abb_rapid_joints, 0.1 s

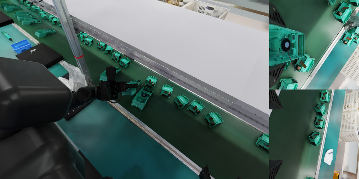R joints 26 -20 -51 -133 -9 51 61, 378 -461 143, 78 28 -56, 35 -94 1, 108. L joints -6 21 -27 -123 73 18 74, 500 125 87, 74 6 -67, 42 -82 39, 80. Camera 91 -263 764, 47 41 -78, 66 -76 0
T_ROB_R: MoveAbsJ [25.9,-20.1,-50.6,-133.0,-9.1,51.3,61.2], vmax, fine, tool0;
T_ROB_R: g_MoveTo 107.8;
T_ROB_L: MoveAbsJ [-5.7,21.1,-27.1,-123.1,72.7,18.3,74.0], vmax, fine, tool0;
T_ROB_L: g_MoveTo 79.9;

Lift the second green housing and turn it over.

T_ROB_L: MoveAbsJ [-6.2,20.4,-26.9,-124.6,81.4,13.1,72.4], vmax, fine, tool0;
T_ROB_L: g_MoveTo 38.8;
